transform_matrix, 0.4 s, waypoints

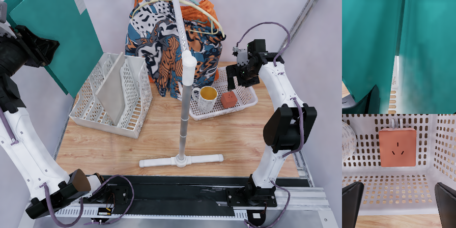R 452 -277 170, 46 13 -88, 26 -97 -1, 76. L 317 361 524, 97 -25 -3, -24 -97 3, 35. Camera -111 12 858, 51 2 -86, 2 -100 -1
right matrix: 0.848 0.261 0.461 0.452 0.226 -0.965 0.130 -0.277 0.479 -0.006 -0.878 0.170; gripper: 0.076
left matrix: 0.040 -0.245 0.969 0.317 0.023 -0.969 -0.246 0.361 0.999 0.032 -0.033 0.524; gripper: 0.035

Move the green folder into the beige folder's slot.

left matrix: -0.039 -0.303 0.952 0.327 0.025 -0.953 -0.303 0.406 0.999 0.012 0.045 0.524; gripper: 0.000
